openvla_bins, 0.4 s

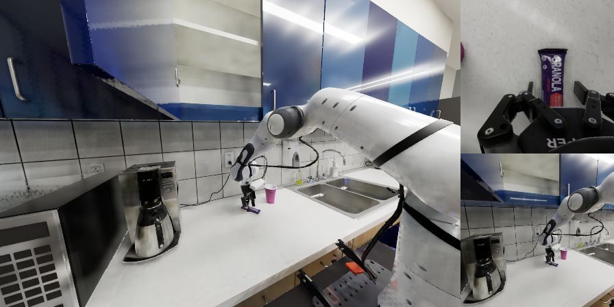R 139 363 854, 21 98 0, -60 13 -79, 71. Camera 497, -4 -99 -13

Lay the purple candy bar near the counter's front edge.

128 129 128 128 128 129 70
